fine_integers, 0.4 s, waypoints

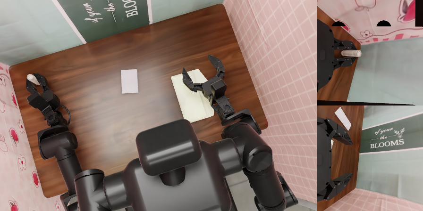R 373 -231 129, 95 17 -27, 17 -99 -1, 108. L 522 419 59, 87 32 -38, 34 -94 -1, 26. Camera 71 20 1353, 14 -5 -99, -31 -95 0
37328,-23080,12912,-24146,-2032,-18253,10780,52201,41916,5924,-24183,-4193,-16211,2564

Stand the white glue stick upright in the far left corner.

37328,-23080,12912,-24146,-2032,-18253,10780,52269,41679,5300,-24166,-4257,-16297,4978
